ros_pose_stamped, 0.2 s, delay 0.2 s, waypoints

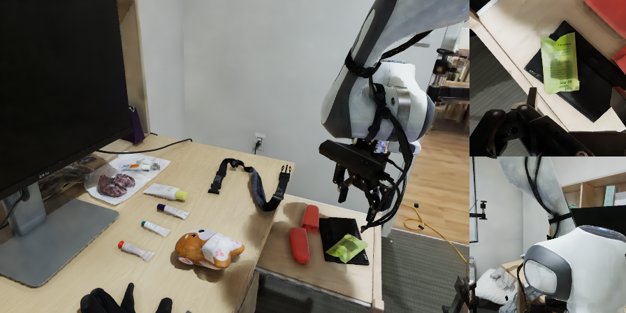R 363 -318 63, -1 1 -100, 92 -39 -1, 77. Camera 267 376 519, 48 -74 -46, -83 -56 5
pose: {position: {x: 0.3630, y: -0.3181, z: 0.0632}, orientation: {x: -0.833, y: -0.553, z: 0.001, w: 0.006}}
gripper: {position: 0.0765}

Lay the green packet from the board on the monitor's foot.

pose: {position: {x: 0.3583, y: -0.3138, z: 0.0292}, orientation: {x: -0.807, y: -0.591, z: 0.000, w: 0.001}}
gripper: {position: 0.0759}
